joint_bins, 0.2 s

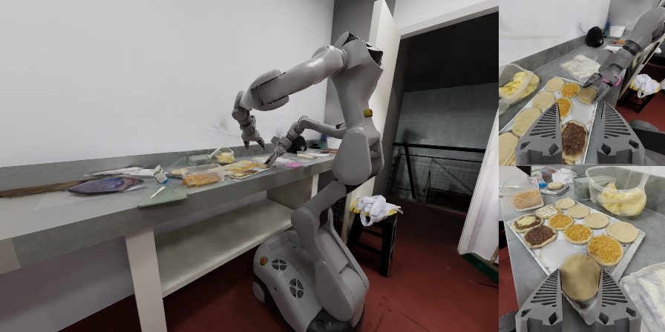R joints -58 -26 -34 -116 5 -69 31, 491 23 20, 36 50 -79, 82 -57 0, 94. L joints 93 66 -14 -127 -42 38 -39, 448 166 163, 41 -65 -64, -85 -53 1, 104. Camera -410 910 300, 76 -61 -22, -63 -78 0

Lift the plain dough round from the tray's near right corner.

125 134 129 125 126 121 121 197 128 128 128 128 128 128 128 225
